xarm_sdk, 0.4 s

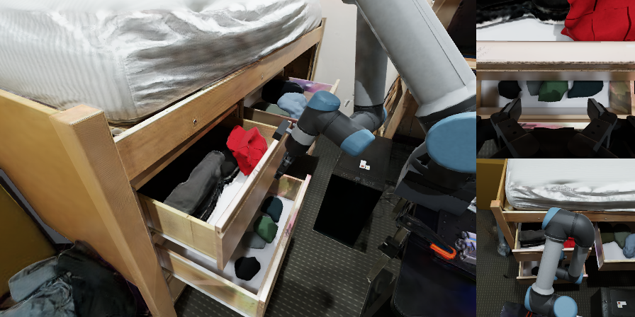R 397 106 -518, 30 7 -95, 21 -98 0, 85. Camera 135 693 0, 49 -63 -60, -78 -62 2
arm.set_servo_cartesian([396.8, 105.7, -517.5, -179.7, -17.7, 12.0])
arm.set_gripper_position(848)

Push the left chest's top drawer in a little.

arm.set_servo_cartesian([422.6, 110.0, -516.0, -179.9, -18.0, 12.0])
arm.set_gripper_position(850)
